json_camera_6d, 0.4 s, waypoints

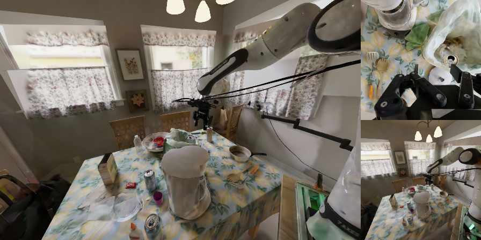R 133 50 765, -13 95 29, -67 -30 68, 70. Camera 663, -7 -93 -36
{"arm": {"position": [0.133, 0.050, 0.765], "rotation": [-0.734, 0.104, -0.671, -0.665, -0.305, 0.681], "gripper": 0.070}}

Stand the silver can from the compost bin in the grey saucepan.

{"arm": {"position": [0.084, 0.121, 0.869], "rotation": [-0.942, -0.124, -0.313, -0.220, -0.477, 0.851], "gripper": 0.070}}
